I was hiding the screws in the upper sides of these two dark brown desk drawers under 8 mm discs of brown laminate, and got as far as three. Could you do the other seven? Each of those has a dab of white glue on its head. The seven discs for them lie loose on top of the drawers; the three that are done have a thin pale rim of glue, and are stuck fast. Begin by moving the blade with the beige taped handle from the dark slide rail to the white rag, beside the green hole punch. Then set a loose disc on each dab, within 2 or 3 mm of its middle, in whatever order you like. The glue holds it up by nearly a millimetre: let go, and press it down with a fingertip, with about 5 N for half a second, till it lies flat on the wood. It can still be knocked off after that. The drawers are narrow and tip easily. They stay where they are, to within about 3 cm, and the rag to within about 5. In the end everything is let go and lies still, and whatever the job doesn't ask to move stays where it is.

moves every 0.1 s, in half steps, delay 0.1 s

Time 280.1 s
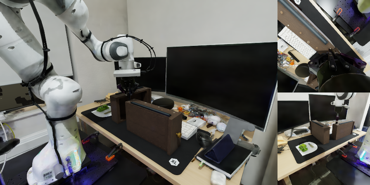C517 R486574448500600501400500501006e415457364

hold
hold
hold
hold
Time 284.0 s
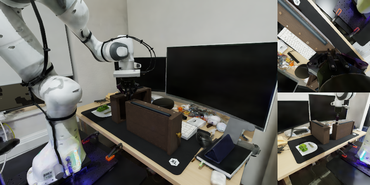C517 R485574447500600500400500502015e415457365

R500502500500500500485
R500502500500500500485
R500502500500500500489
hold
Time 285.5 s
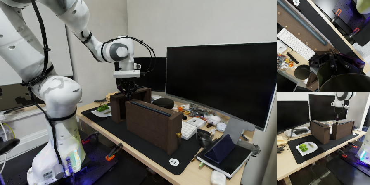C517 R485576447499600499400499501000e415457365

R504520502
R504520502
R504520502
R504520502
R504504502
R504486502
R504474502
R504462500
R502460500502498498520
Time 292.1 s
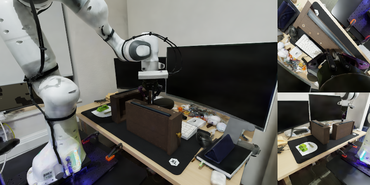C517 R517574430500600500400500501020e425456372

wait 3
R500506500
R500512500
R500518500
R502520500
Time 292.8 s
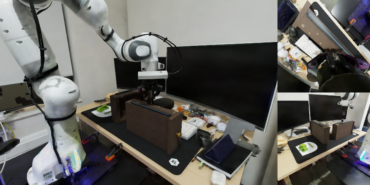C517 R516574430500600500400500501020e425456372

R504516502
R506512502
R508510502
R508508502
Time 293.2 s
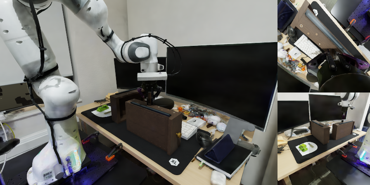C517 R515576430500600501400500501020e425456372

R508508502
R506508502
R506506502
R504502502
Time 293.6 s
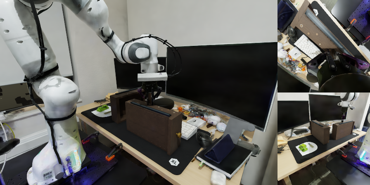C517 R516576430500600501400500501020e425456372

R504502502
R504502502
R504502502
R504502502
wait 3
R500502502498500502480
R500502502498500502480
R500502500500500502484
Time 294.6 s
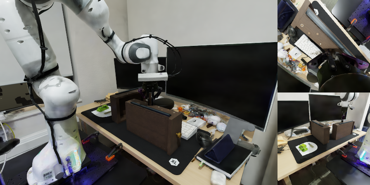C517 R517576430500600500400500501011e426456373

R496496500500500502494
R494496500500500502494
R494496500500500502494
R494496500
R494496500
R494496500
R494496498
R494484500
R494470500
R477458517
R462448532
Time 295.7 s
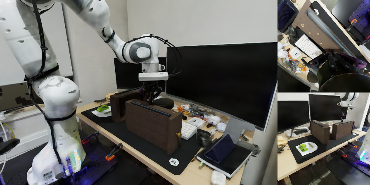C517 R517576430500600500400500501006e426456373

R439454552
R424464563
R424476561
R420484559
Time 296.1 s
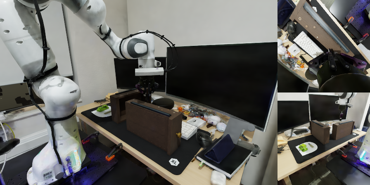C517 R512571438500600499400500500006e424456372

R418490555
R421490549
R427490544
R436490536
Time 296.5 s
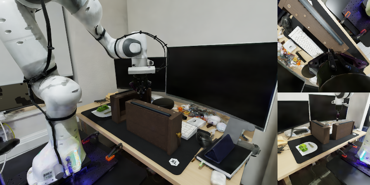C517 R503571447500600498400500500006e423456372

R444490529
R453490519
R459494514
R463496510
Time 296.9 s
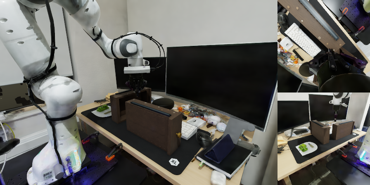C517 R497571452500600498400500500006e422456373

R465498510
R467498508
R472502506
R476506505
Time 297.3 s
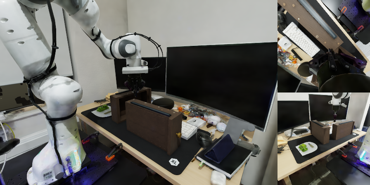C517 R495572454500600498400500500006e422456373

R480508505
R482508505
R486504507506504498494
R488502507506504498494
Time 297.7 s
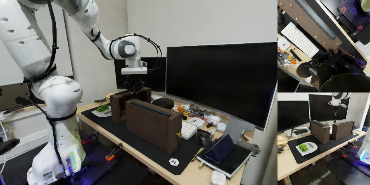C517 R494573453499600498400499500006e422456373

R488500507506502498494
R488500507506502498494
R490500507506502498494
R490498505
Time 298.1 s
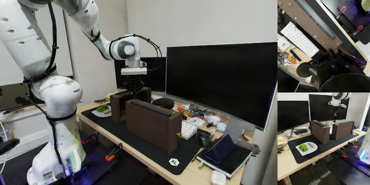C517 R493574454499600498400499500006e422456373

R492496502
R494494498
R498494496
R500496496
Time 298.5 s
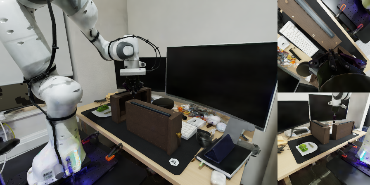C517 R492574455500600500400500501006e421456373

R502498496
hold
hold
hold
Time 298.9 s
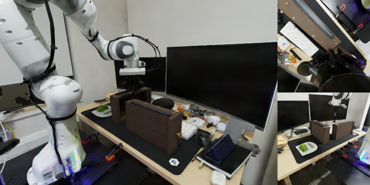C517 R492573454500600501400500501006e421456372

hold
R502508502
R502514502
R502520502
R502522502
R504518502
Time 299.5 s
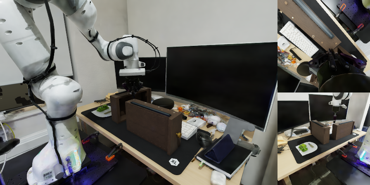C517 R492574454500600501400500501006e421456372

R504512502
R506508504
R506506504
R506506504
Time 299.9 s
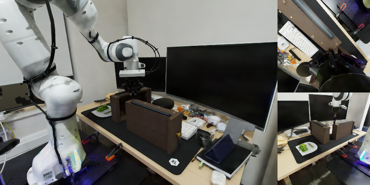C517 R492575454500600501400500501006e421456372

R504504502
R504502502
R504498502
R504498502
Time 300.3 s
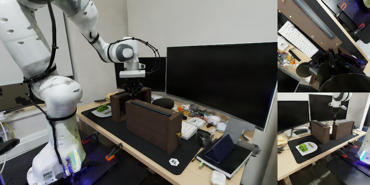C517 R492576454500600500400500501006e422456373

R504498502
hold
hold
hold
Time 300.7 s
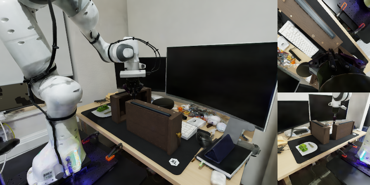C517 R492576455500600500400500501006e422456374

hold
hold
R498498498
R496498496
R496498496
R496498496
R496498496
R496498496
R496498496
R496498496
R496498496
R496498496
R496498496
R496498496
R498498496
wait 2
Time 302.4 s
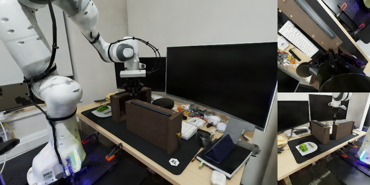C517 R492576454500600500400500501006e422456374

hold
R498496500500500500514
R498492500500500500509
R498492500500500500508
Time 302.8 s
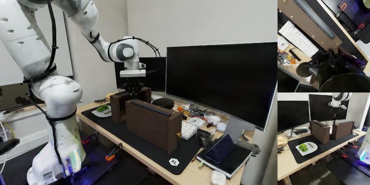C517 R492576454500600500400500501011e422456373

R500494500
hold
hold
hold
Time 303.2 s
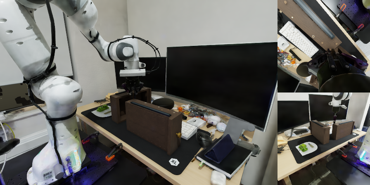C517 R492575454500600500400500501015e421456372

hold
R500502502500500500485
R500502502500500500485
R500500502500500500489
hold
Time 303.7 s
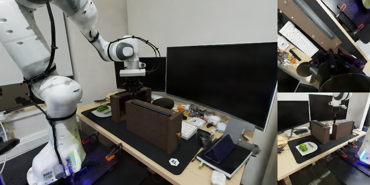C517 R492575454500600500400500501001e421456372

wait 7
R500516502498500502500
R500532502
R500530502
R502526504
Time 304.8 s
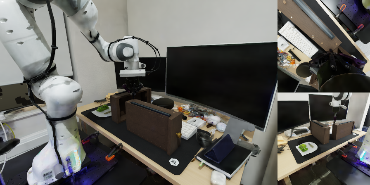C517 R492576454499600500400499501000e421456373

R504520506
R504520506
R504520506
R504520506
R504504506
R504486506
R504474506
R502462504
R500462504500500500520
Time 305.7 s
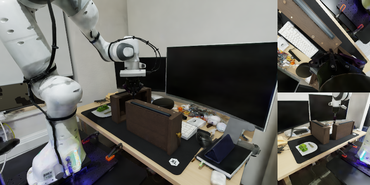C517 R492575454499600499400499501000e422456373

R500466502502500498520
R498476502502500498516
R498486502500500498507
R496492500
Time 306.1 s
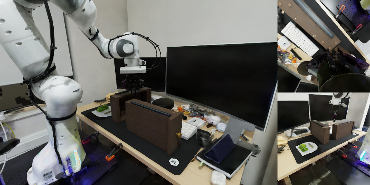C517 R492571454499600500400499501020e420456371

R496496500
R498496500
R498496500
R498496500
R498496500
hold
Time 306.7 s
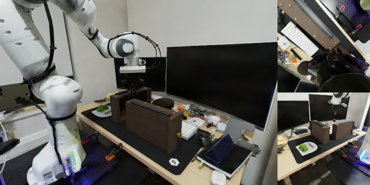C517 R492570454499600500400499501020e420456371

hold
hold
hold
hold
R515502489
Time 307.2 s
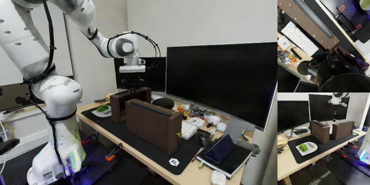C517 R492570454500600500400500501020e420456370

R525502478
R538504466
R545504461
R542504463
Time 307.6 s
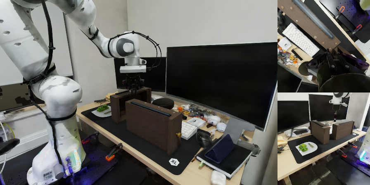C517 R494570452500600500400500503020e420456370

R536504470
R530508476
R527512482
R525516482
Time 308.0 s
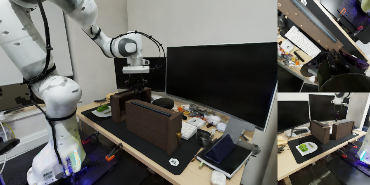C517 R497570449499600500400499503020e420456370

R523516485
R521520487
R521524489
R519526491
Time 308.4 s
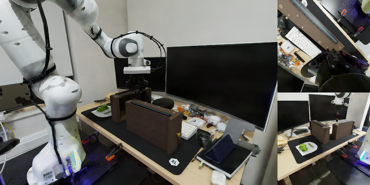C517 R498571447499600500400499503020e420456370

R518526493
R518522495502494498500
R518518497502494496500
R518516497502494496500
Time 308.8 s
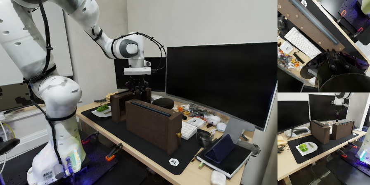C517 R498572446498600499400498503020e421456371

R518516499502496496500
R518516499502496496500
R516514497
R510510497
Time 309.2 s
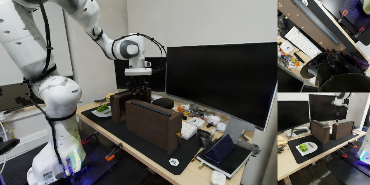C517 R500573447499600499400499502020e421456371

R506506498
hold
hold
hold
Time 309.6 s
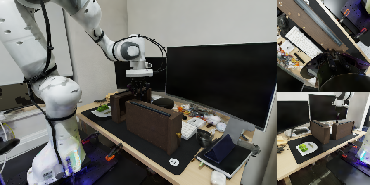C517 R501574446500600500400500501020e422456372

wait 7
R498504500
R498510500
R498516500
R498518500
R500514500
R502512500
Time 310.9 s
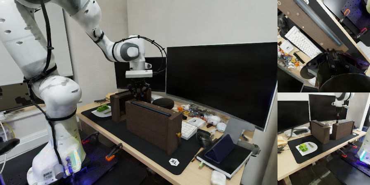C517 R500575446500600500400500501020e422456372

R502508500
R502506500
R502506500
R502506500
R502506500
R502506500
hold
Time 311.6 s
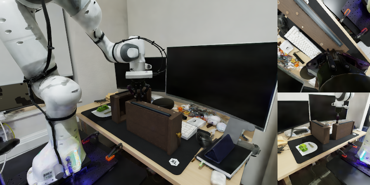C517 R501576446500600500400500501020e423456373

hold
hold
R502502500500500500480
R502502500500500500480
R498498500500500500484
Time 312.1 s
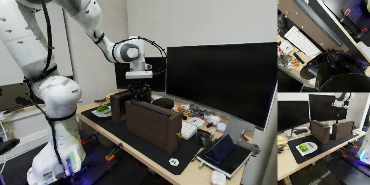C517 R501576446500600500400500501011e423456373

R498496500500500500494
R498496500500500500494
R498496500500500500494
R498496500
R498496500
R498496500
R498496500
R496482502
R496466504
R482458529
R467452552
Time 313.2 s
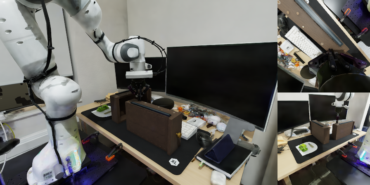C517 R501575447501600500400501501006e423456373

R463460550
R452470563
R448482571498502506494
R441488583498502506494
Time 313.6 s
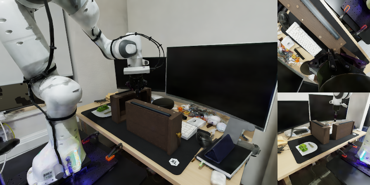C517 R498571454503600501400503500006e422456373

R450492571498504508494
R449496575498504508494
R451498579498504508494
R447496587498504508494
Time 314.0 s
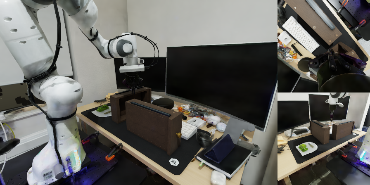C517 R491570464503600501400503499006e422456376

R456498569498504508494
R458498566498504508494
R460498560498504508494
R460496558498504508494
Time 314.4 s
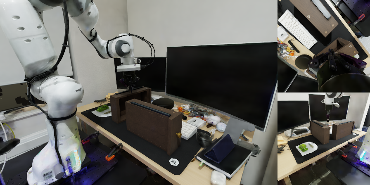C517 R487570473503600501400503499006e424456380

R463496552498504508494
R467500544497504510494
R470504536497504510494
R472504532498504508494
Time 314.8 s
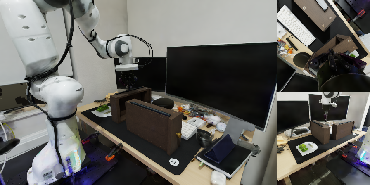C517 R484570479503600501400503499006e425456383

R472504530498504508494
R474506526498504508494
R476510525498504508494
R479510521498504508494
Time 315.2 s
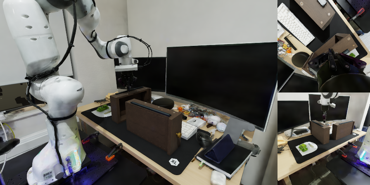C517 R482572481503600501400503499006e426456386

R481510519500504506494
R481508517500504506494
R483504517500504506494
R483502517502504506494
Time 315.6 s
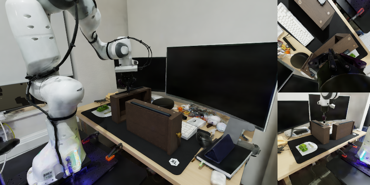C517 R482573482502600499400502499006e427456387

R483500519502504506494
R485498519502504506494
R485498519502504506494
R485498517502504504494
R487498515
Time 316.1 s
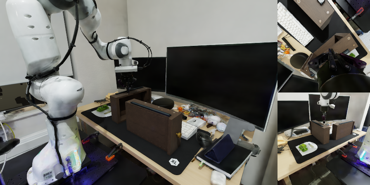C517 R481573482501600500400501500006e427456387

R489500509
R494500504
hold
hold
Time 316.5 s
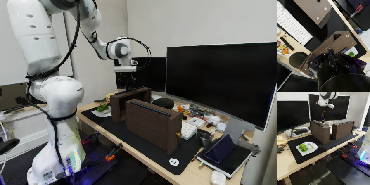C517 R480573484500600500400500501006e427456388

R500498496
R500498496
R500498496
R500498496
R500498496
R500498496
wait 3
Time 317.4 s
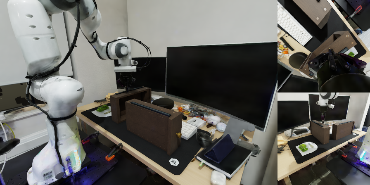C517 R479574484500600500400500501006e427456389

R502504498
R502510498
R502516498
R502520498
R504518498
R504516498
R504512500
R504510500
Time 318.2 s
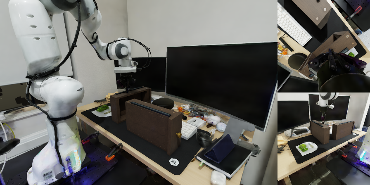C517 R479575484499600499400499501006e428456389

R504510500
R504510500
R504510500
R504508502
R504506502
R502502502
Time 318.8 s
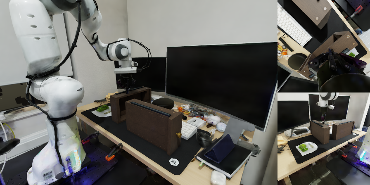C517 R480576484499600499400499501006e428456390

R502500500
hold
hold
hold
